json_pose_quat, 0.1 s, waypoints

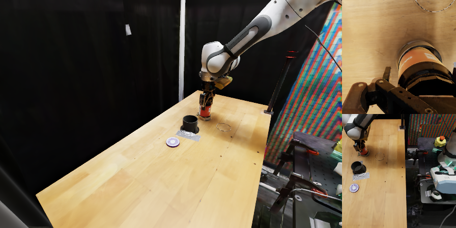R 653 -49 77, -5 -5 -100, 1 100 -5, 88. Camera 347 663 460, 55 -67 -50, -77 -64 0
{"arm": {"position": [0.653, -0.049, 0.077], "rotation": [0.023, -0.005, -0.999, 0.023], "gripper": 0.088}}

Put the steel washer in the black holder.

{"arm": {"position": [0.587, -0.034, 0.105], "rotation": [0.015, -0.003, -1.000, 0.018]}}
